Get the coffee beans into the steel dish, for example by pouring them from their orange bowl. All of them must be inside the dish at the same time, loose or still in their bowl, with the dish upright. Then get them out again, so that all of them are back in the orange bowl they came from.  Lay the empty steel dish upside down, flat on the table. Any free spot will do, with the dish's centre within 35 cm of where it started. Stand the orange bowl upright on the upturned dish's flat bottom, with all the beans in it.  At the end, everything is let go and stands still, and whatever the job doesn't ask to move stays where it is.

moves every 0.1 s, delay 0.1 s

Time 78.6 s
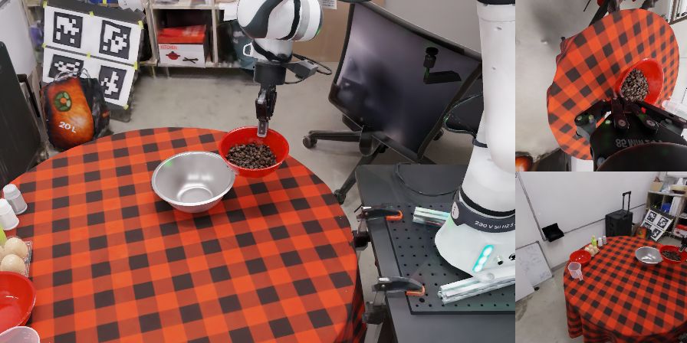C541 R506690500489590459475457413007e577560455

R545511496
R548518497
R539514497
R531521497
R522526497
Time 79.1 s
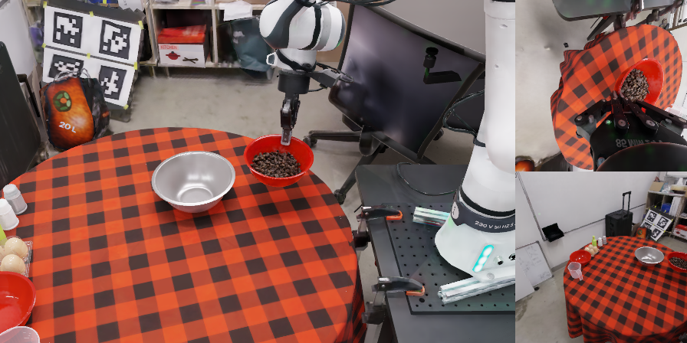C541 R520697500490591459476458413007e581558455

R517532497
R513531499
R509531500
R505527501
R503523501
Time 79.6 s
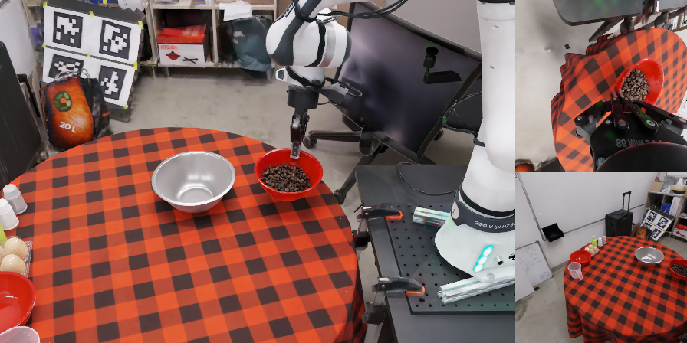C541 R525707499489591459476458413007e578561457

R501519501
R500516502
R500513503
R499508504
R499508505
